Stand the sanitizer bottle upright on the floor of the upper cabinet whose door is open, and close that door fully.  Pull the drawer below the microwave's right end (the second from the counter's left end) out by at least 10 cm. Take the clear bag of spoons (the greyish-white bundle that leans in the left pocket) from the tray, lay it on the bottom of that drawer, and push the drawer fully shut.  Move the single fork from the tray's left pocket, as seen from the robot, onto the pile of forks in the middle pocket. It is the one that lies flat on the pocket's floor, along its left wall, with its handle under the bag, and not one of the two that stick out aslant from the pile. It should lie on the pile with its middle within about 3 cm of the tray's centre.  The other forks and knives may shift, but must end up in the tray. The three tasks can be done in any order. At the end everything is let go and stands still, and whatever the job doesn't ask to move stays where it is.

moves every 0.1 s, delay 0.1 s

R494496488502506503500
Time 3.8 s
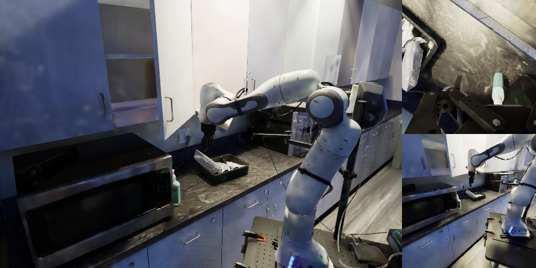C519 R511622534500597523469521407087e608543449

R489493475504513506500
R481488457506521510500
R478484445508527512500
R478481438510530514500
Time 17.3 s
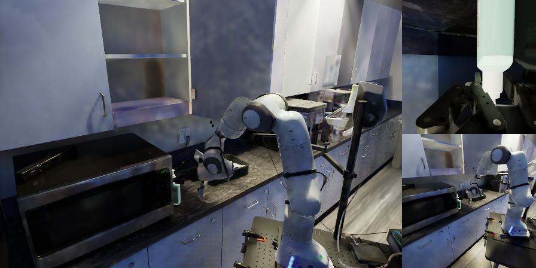C519 R460666544407530523476500403034e563554471

R500501500500500499470
R500501499500500499472
R500501499500500499472
R501501499500500499472
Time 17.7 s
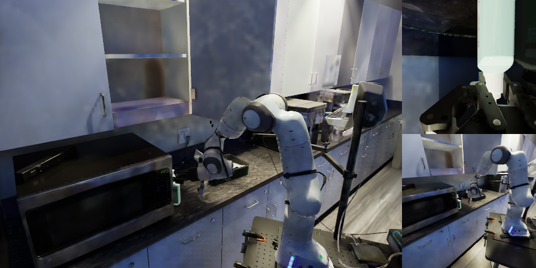C519 R460666544408531523475500403027e562554470

hold
R501501499
R501501499
R501501499
R501501499
R501501499
R501501499
R501501499
R504485500
R506470501
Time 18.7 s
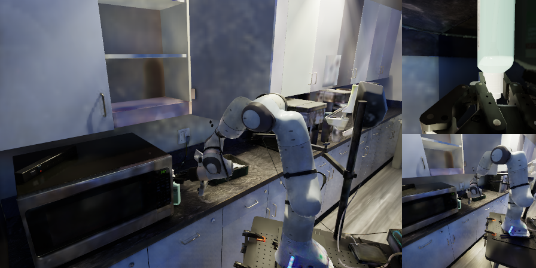C519 R460666544408531523475500403027e563554470

R507448502
R507427503
R504405503501500505490
R502393503501500506490
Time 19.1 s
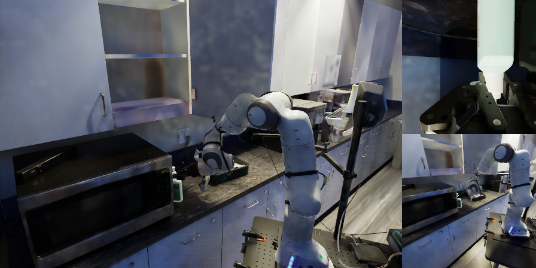C519 R462660545410536523475500403027e569551468

R500387501501499506490
R499386500500499506490
R498387499500499506490
R497389499500499506490
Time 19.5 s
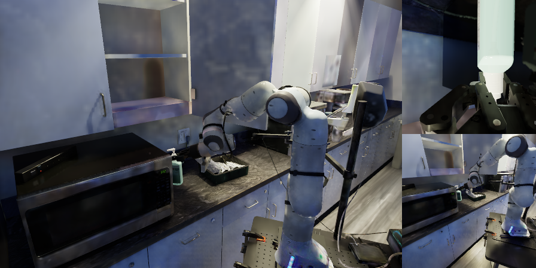C519 R463633547410536524475500403027e583545463

R496391498500499505490
R495392497500499505490
R495393496500499504490
R495394496500499504490
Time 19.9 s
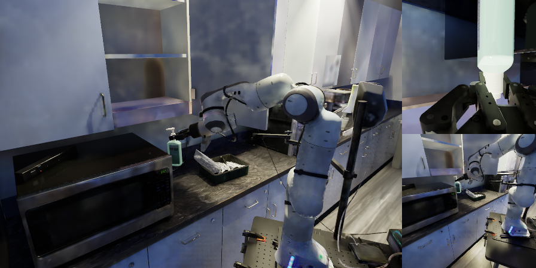C519 R462605548409535524474500403027e594543459

R496395495500500504490
R497397494500501504490
R499399492499501504490
R500401492499502503490
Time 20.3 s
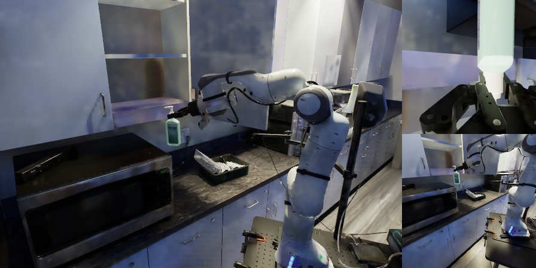C519 R461576549410534526472501404027e601543457

R503403492499504503490
R504405492499505502490
R501408500499508501490
R497412508498510500490
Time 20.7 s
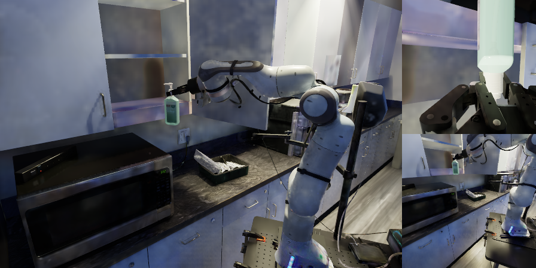C519 R462548548410530533466501406027e603542453

R488431532498516499490
R478449555497522499490
R467475576497525498490
R460492590497527499490
